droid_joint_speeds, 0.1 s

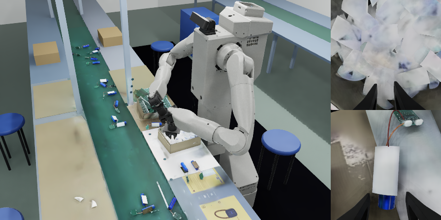R joints -24 -49 64 112 22 19 87, 274 -120 20, -44 14 -88, 29 96 1, 44. L joints 30 51 -67 -121 -28 27 78, 332 99 72, -11 -17 -98, -82 57 0, 20. Camera 895 1496 1310, -28 -77 -56, -94 34 0

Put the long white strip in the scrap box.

[0.01, 0.02, 0.00, -0.01, 0.02, 0.01, 0.00, 0.47, 0.00, 0.00, 0.00, 0.00, 0.00, 0.00, 0.00, 0.76]
